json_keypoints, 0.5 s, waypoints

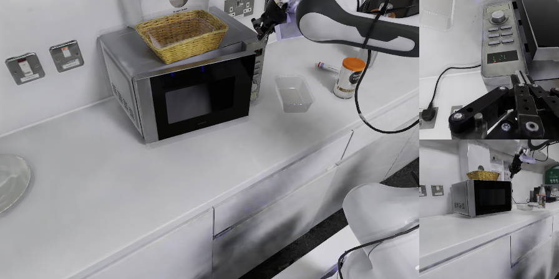R 595 -144 292, 52 -6 -85, 17 98 4, 0. Camera -54 444 741, 59 -38 -71, -53 -85 0
{"arm": {"points": [532.3, -136.6, 394.8, 593.0, -153.5, 292.1, 596.4, -133.6, 292.9]}}

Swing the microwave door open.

{"arm": {"points": [573.9, -90.1, 375.0, 628.5, -111.9, 269.9, 632.4, -92.3, 269.8]}}
